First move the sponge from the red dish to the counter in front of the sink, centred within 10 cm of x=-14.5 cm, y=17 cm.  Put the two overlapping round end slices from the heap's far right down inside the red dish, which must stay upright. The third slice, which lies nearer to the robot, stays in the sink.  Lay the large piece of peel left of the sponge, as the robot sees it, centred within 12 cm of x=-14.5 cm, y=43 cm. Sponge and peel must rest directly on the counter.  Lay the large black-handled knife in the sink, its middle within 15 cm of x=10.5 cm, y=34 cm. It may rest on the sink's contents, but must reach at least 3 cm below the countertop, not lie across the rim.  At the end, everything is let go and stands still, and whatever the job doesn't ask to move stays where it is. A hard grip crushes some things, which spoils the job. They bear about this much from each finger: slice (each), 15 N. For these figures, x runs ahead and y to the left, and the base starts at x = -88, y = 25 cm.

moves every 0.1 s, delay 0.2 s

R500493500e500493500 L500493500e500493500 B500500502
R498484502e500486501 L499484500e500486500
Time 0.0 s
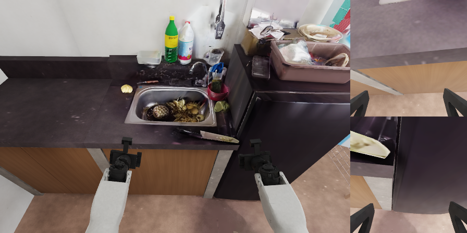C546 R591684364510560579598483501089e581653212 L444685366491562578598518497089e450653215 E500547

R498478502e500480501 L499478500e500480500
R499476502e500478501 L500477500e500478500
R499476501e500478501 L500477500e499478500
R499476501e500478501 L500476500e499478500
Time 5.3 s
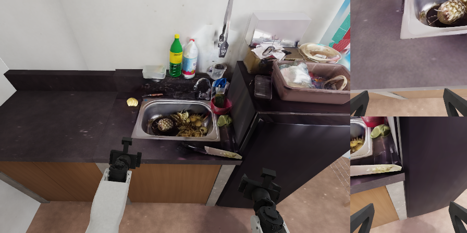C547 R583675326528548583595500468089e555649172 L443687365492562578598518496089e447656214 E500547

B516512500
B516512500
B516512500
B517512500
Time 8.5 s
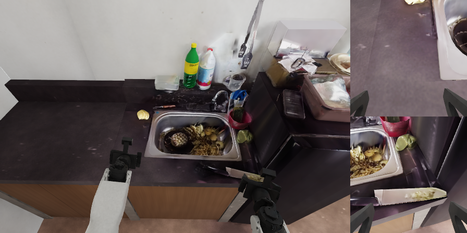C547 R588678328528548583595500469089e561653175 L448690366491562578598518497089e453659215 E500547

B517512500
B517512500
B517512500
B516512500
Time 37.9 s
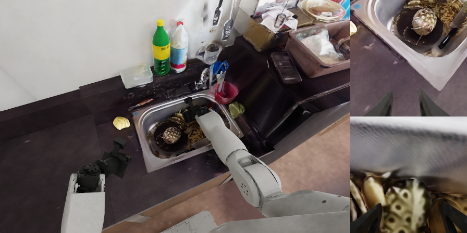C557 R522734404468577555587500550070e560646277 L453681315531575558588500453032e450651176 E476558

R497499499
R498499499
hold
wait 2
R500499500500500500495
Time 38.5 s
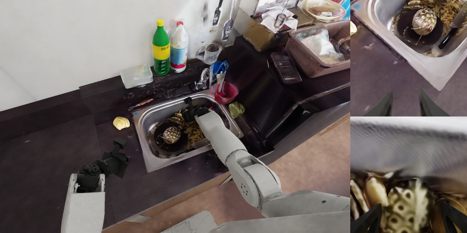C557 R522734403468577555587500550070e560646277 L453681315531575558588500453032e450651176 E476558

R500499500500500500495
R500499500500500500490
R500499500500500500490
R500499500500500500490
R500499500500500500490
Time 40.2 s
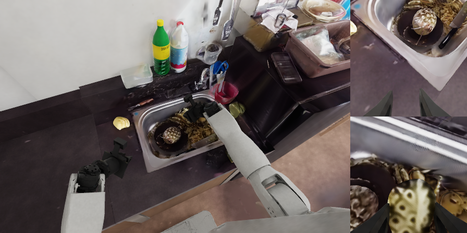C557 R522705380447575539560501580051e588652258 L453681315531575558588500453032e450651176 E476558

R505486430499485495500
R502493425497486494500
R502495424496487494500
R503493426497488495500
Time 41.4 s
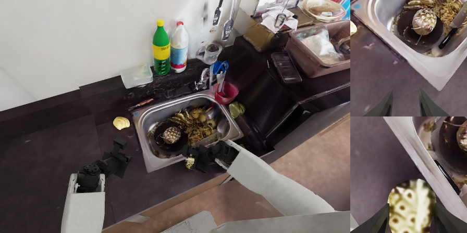C557 R522703311457590510523500597051e622645230 L453681315531575558588500453032e450651176 E476558

R499506499
R498502495
R499500496
R499500496
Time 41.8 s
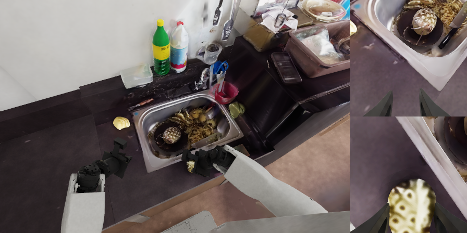C557 R523707311460591512524498597051e620646228 L453681315531575558588500453032e450651176 E476558

R499499497
R499499497
R499499498
hold
hold
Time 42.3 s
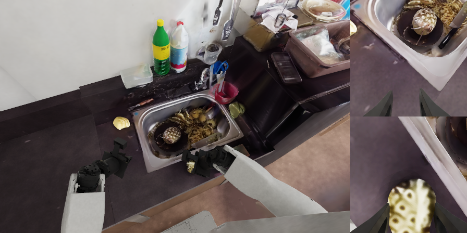C557 R523707311460591511524499597051e620646228 L453681315531575558588500453032e450651176 E476558

hold
R500499499500500500520
R500499500500500500520
R501489501500500500513
R502479502e499499498
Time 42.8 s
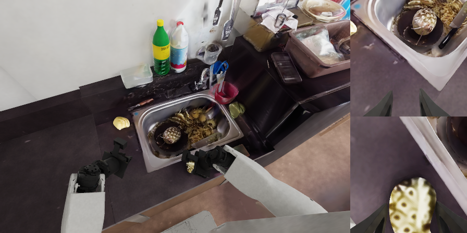C557 R523707311460591510524499597068e620646227 L453681315531575558588500453032e450651176 E476558

R504470510500502501500e497500498
R506468519501505501500
R505480533502510502500
R507492546503514503500
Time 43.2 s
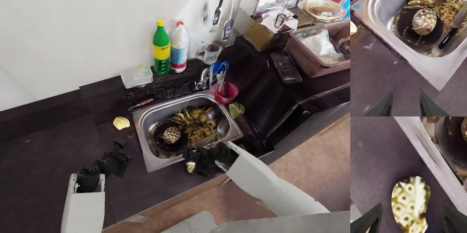C557 R524697314458590511527501596069e617647227 L453681315531575558588500453032e450651176 E476558

R510502562503519505500e454516496
R509507567503522506500e442518498
R508509572504524507500e434518504
R507509577504525507500e430515513
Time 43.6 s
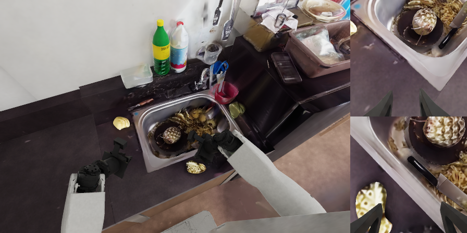C557 R529697332458588522546500589069e607650228 L453681315531575558588500453032e450651176 E476558

R508511579503528506500e423512520
R508513579502531506500e419507526
R506518573500535505500e411502529
R506524570498539505500e405495535
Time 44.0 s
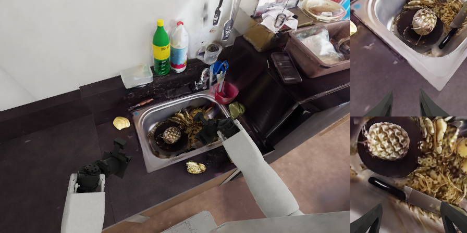C557 R535702359463584539572500569069e583655233 L453681315531575558588500453032e450651176 E476558

R504529567497540504500e403487543
R499521546497529503500e434488534 Le500499500
R497520541497526503500e439484537
R492509524498513503500e469490523 Le500499499
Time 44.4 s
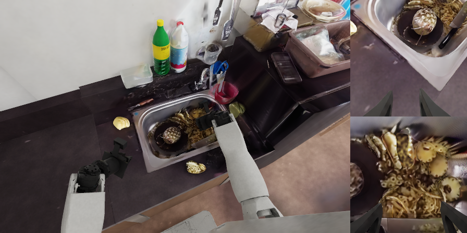C557 R541711379479584551594502534069e560654243 L453681315531575558588500453032e450651176 E476558

R492502514499507502500
R501513524499509500500
R510528538498513498500
R497522536499508500500e496488543
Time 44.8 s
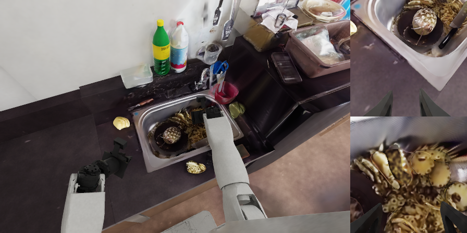C557 R539717387485585551598506518069e548650253 L453681315531575558588500453032e450651176 E476558

R491510531e506492535
R499503517
R512501508
R511501502
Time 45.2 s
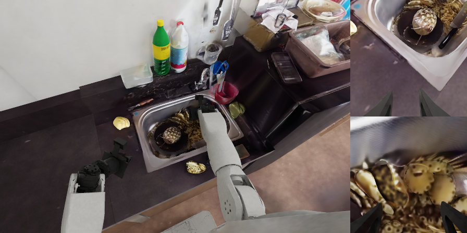C557 R534724398486585551599509513069e546647264 L453681315531575558588500453032e450651176 E476558

R507500501
R505499501
R505499501
R504500500
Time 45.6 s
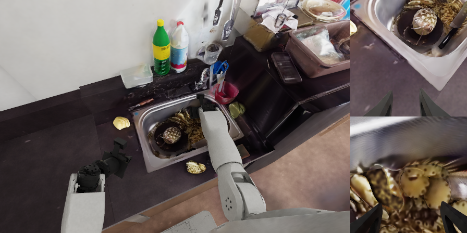C557 R536724398487585552599508512069e546647266 L453681315531575558588500453032e450651176 E476558

R503500500
R502499500
R502499500
hold
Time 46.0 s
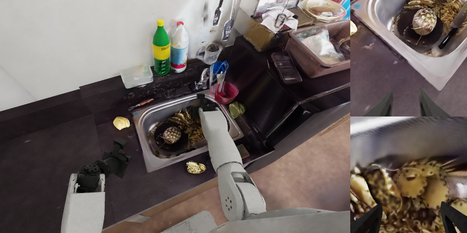C557 R537724398488585552599507511069e546647266 L453681315531575558588500453032e450651176 E476558

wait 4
R498508505
R497518510
R495529515
R493530523
R494521521e509485538
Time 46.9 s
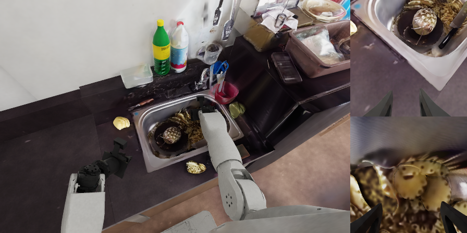C557 R537733399489585551599506511069e548645271 L453681315531575558588500453032e450651176 E476558

R496510517e510488529
R500504513
R501506507
R498501504
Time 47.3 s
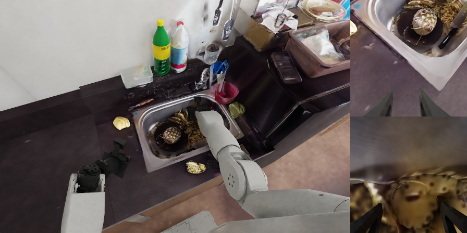C557 R535740406489585551599506511069e550641282 L453681315531575558588500453032e450651176 E476558

R498500503
R498500501
R497499500
R497500499
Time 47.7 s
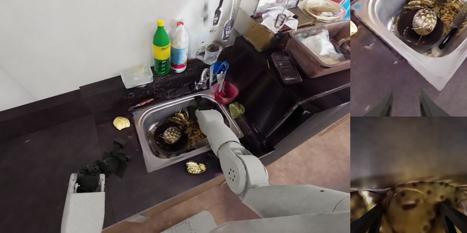C557 R535740407489585552599506511069e550640285 L453681315531575558589500454032e450651177 E476558

R497500499
hold
R499500499500500500495
R500500499500500500495
R500500500500500500495
R500498501500500500495
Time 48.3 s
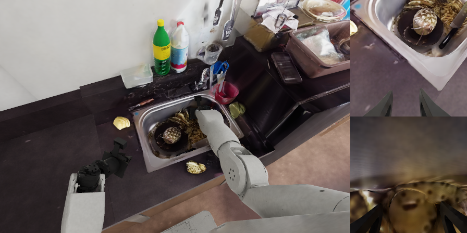C557 R535740407489585552599507511065e550640285 L453681315531575558588500453032e450651177 E476558

R500499500500500500495
R500499500500500500495
R500498501500500500495
R500498501500500500495
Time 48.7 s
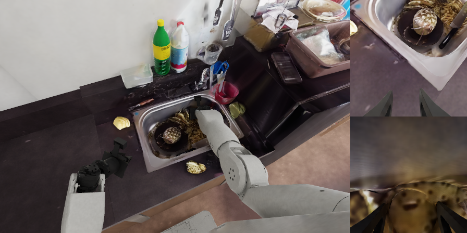C557 R535740407489585552599506511059e550640285 L453681315531575558588500453032e450651177 E476558

R500499500500500500495
R500499500500501500495
hold
hold
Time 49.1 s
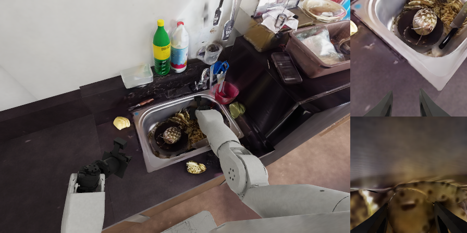C557 R535740407489585552599506511053e550640285 L453681315531575558588500453032e450651177 E476558

hold
R501499500500500500508
hold
hold
hold
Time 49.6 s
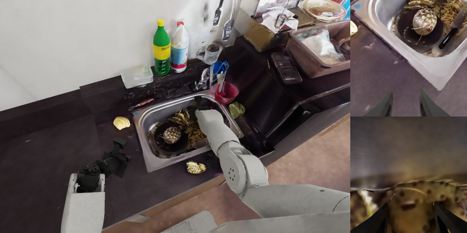C557 R536740407489585552599506511053e550640284 L453681315531575558588500453032e450651177 E476558

R500490495
R500481490
R501467481
R500459472501500500500
R510449467505503499500e507524435
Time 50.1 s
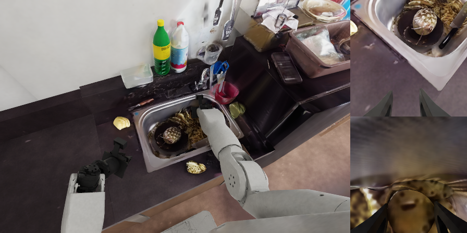C557 R538733405491585552599505509053e550644276 L453681315531575558588500453032e450651177 E476558

R520445463508505498500e512522431
R536439467510511496500e509517437
R546434472510515495500e503511444
R529455482507510497500e505506466 Le500499499
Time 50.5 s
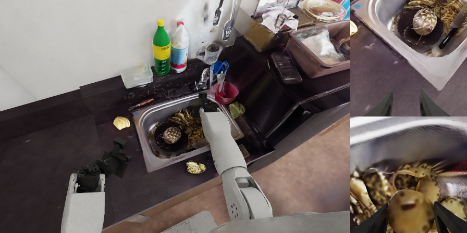C557 R544714395497581559600502503053e551650258 L453681315531575558588500453032e450651177 E476558

R524458500504514498500
R512475507502510499500e494497505 Le500499500
R515458517504514499500e487494514
R522457528503515499500
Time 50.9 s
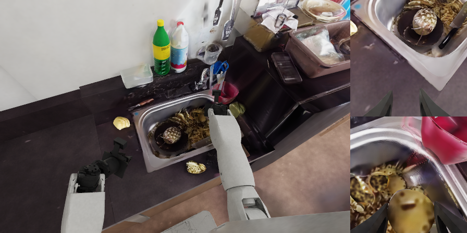C557 R557698391514577562598497482053e549651252 L453681315531575558588500453032e450651177 E476558

R540456538501519497500
R530470547500511501500
R527486550498506502500e520488556
R525498539497502501500e532493544
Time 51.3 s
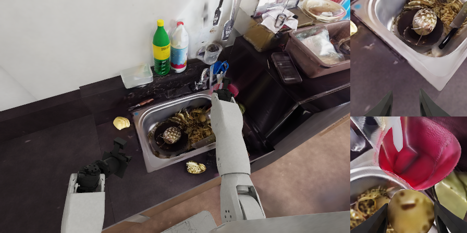C557 R568686403526577558593496464053e547648262 L453681315531575558588500453032e450651177 E476558

R531501529497502499500e531495533
R522499515
R507496506
R496497502
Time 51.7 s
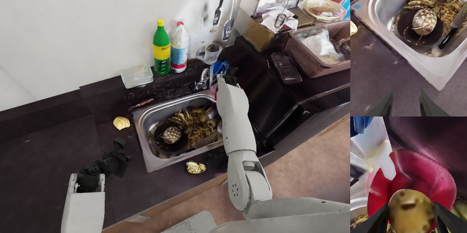C557 R579688414528579554592495461053e553645275 L453681315531575558588500453032e450651177 E476558

R494498501
R496498501
R498498501
R498499501
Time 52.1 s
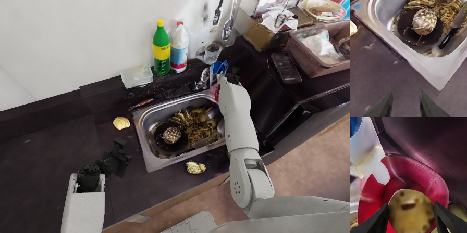C557 R578687414527579554592495461053e554645276 L453681315531575558588500453032e450651177 E476558

hold
hold
hold
hold
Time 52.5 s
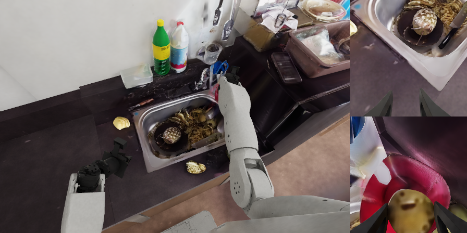C557 R578687414527579555592495461053e554644278 L453681315531575558588500453032e450651177 E476558

R500505505497500501500
R500510510493500503500
R502515517491500504500
R507517521491501503500e514482538
R513517520494501501500e520486530
R517516516
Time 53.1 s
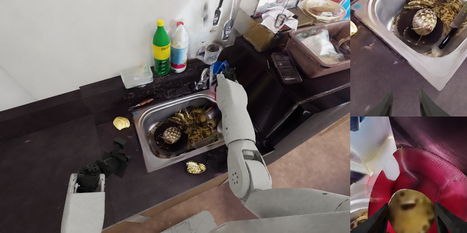C557 R574695418521587545593497463053e555641285 L453681315531575558588500453032e450651177 E476558

R512512510
R505509506
R503504503
R500500503
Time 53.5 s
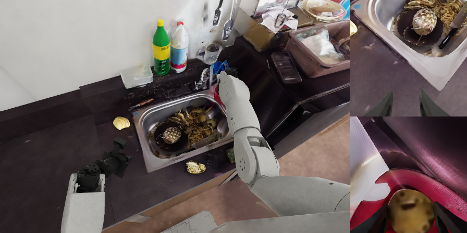C557 R580700422523588542592494462053e560638292 L453681315531575558588500453032e450651177 E476558

R500499502
R500498502
R500498502
R501498501
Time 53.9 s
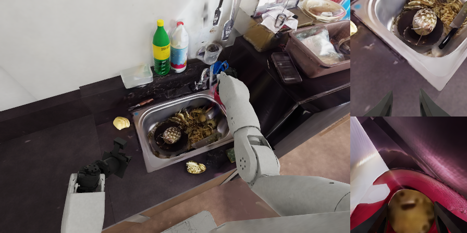C557 R579701423522588542592495462053e560637293 L453681315531575558588500453032e450651177 E476558

hold
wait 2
R500500500500500500514
R500500500500500500507
R498491496502500500500
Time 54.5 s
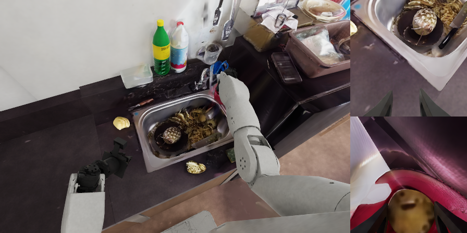C557 R579701423522588543593495462058e560638292 L453681315531575558588500453032e450651177 E476558

R496483492503500499500
R493471485506499498500
R488468476506499497500e498519464
R482476468507494497500e511524454
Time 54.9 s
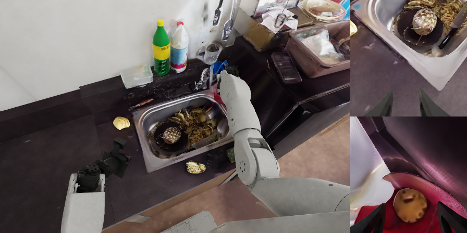C557 R578692423522584549593497463061e560641287 L453681315531575558588500453032e450651177 E476558

R480484465508488499500
R477496457508482500500
R471504450509477500500
R473517451506478499500e558517446
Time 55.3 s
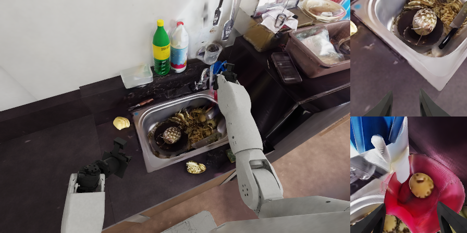C557 R567683412515578561597500475061e565648271 L453681315531575558588500453032e450651177 E476558

R474528452504480499500e557512453
R476547455499483499500e546506464
R482560459495488498500e531503475
R488567472491491499500
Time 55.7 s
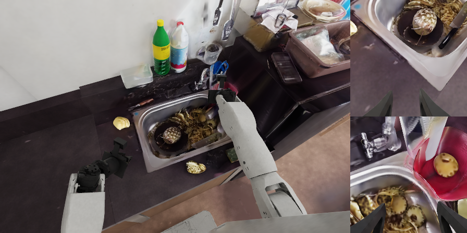C557 R555691397498574567600501501061e578653256 L453681315531575558588500453032e450651177 E476558

R490566484490491501500
R496557502490492502500
R503550514490494503500
R506533519492496502500
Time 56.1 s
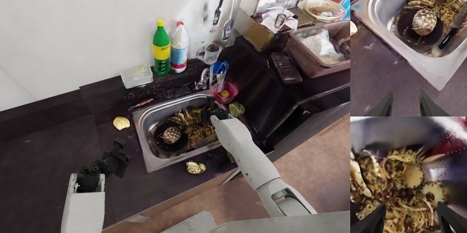C557 R547720386487583555599505515061e585653256 L453681315531575558588500453032e450651177 E476558

R507519519495498501500
R504507512
R500501505e505496508
Re506498503
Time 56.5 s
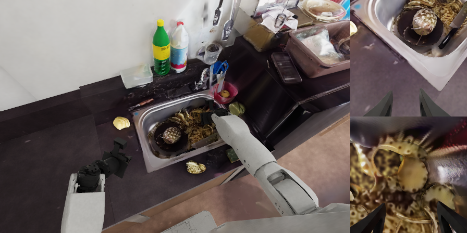C557 R550729393483586547598509518061e586650266 L453681315531575558588500453032e450651177 E476558

R503501499
R506500501
R507500501
R504500500
